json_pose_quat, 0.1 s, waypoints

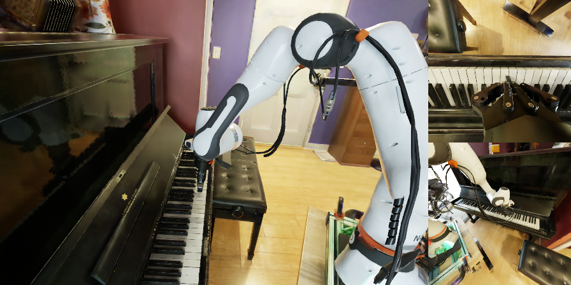R 562 -126 18, 3 1 -100, -41 91 0, 0. Camera 220 555 588, 37 -83 -42, -89 -44 10
{"arm": {"position": [0.562, -0.126, 0.018], "rotation": [0.015, -0.209, 0.978, 0.003], "gripper": 0.000}}

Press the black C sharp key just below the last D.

{"arm": {"position": [0.560, -0.138, 0.007], "rotation": [-0.003, -0.217, 0.976, 0.002]}}
